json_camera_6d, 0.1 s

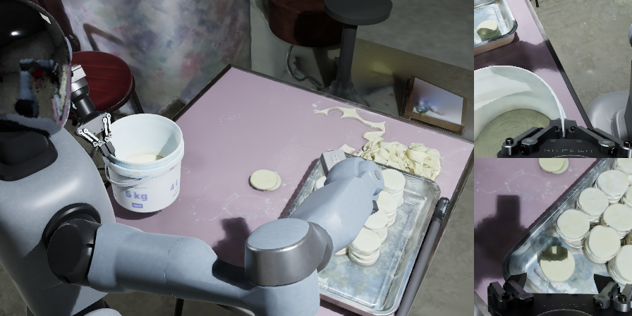R 177 157 1393, -10 38 92, 97 -16 17, 84. L -294 10 1518, 45 86 22, -76 50 -40, 4. Camera 1243, 0 -74 -67
{"right": {"position": [0.177, 0.157, 1.393], "rotation": [-0.215, -0.910, 0.354, 0.971, -0.161, 0.175], "gripper": 0.084}, "left": {"position": [-0.294, 0.010, 1.518], "rotation": [0.458, -0.014, -0.889, -0.764, 0.505, -0.401], "gripper": 0.004}}

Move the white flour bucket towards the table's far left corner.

{"right": {"position": [0.178, 0.157, 1.393], "rotation": [-0.215, -0.910, 0.355, 0.971, -0.161, 0.176], "gripper": 0.085}, "left": {"position": [-0.291, 0.004, 1.515], "rotation": [0.449, -0.009, -0.893, -0.765, 0.513, -0.390], "gripper": 0.000}}
